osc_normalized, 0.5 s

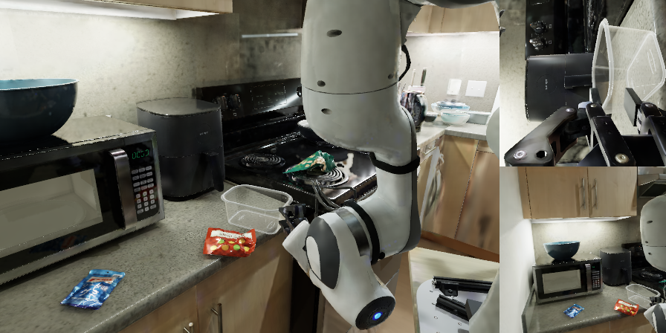R 440 -158 90, 63 -77 -5, -3 4 -100, 30. Camera 254 519 475, 36 -87 -34, -93 -38 0

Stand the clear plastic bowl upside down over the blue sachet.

[0.118, -0.156, -0.056, -0.059, -0.043, 0.001, 0.33]
